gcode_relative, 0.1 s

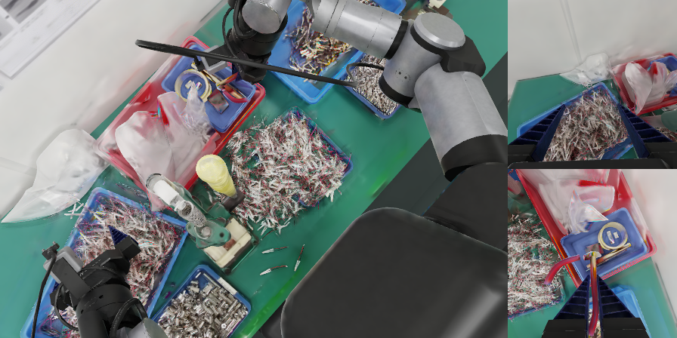R 485 -247 133, 14 32 -94, 93 -36 2, 15. L 431 220 216, 78 -12 -61, -17 -99 -2, 103. Camera 197 8 1007, 13 -14 -98, -74 -67 0

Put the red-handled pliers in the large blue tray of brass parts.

T1 G91 G1 X-2.8 Y-14.4 Z0.5 A-1.3 B-1.6 C-3.2 S0.0
